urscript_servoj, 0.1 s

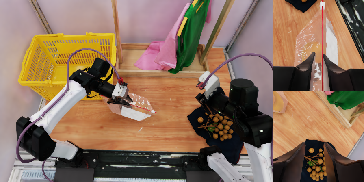R joints 15 44 76 -64 -13 -32, 188 -234 333, 73 43 -52, 65 -68 34, 35. L joints -29 80 72 -56 59 71, 203 49 242, -20 -87 -45, -94 31 -17, 15. Camera -167 0 971, 51 3 -86, 3 -100 -1
servoj([0.2566, 0.7710, 1.3218, -1.1122, -0.2297, -0.5609]) # right
rq_move(155) # right
servoj([-0.4995, 1.3917, 1.2650, -0.9689, 1.0291, 1.2340]) # left
rq_move(211) # left

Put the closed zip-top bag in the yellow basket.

rq_move(153) # right
servoj([-0.4978, 1.3961, 1.2565, -0.9649, 1.0245, 1.2369]) # left
